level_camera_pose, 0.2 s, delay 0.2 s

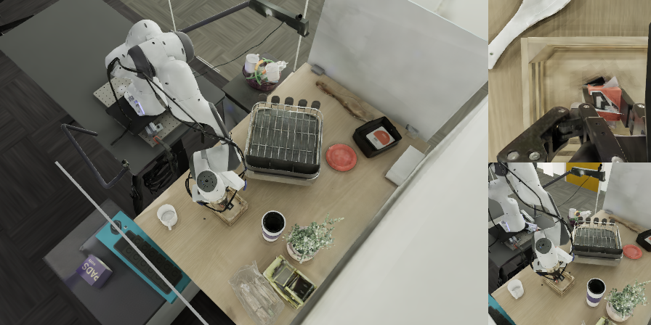R -81 1448 539, 10 98 16, 74 3 -68, 29. Camera 1687, 0 90 45, 100 -1 0
R480862385510598516574503432029

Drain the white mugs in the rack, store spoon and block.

R482865383514598516574501433000
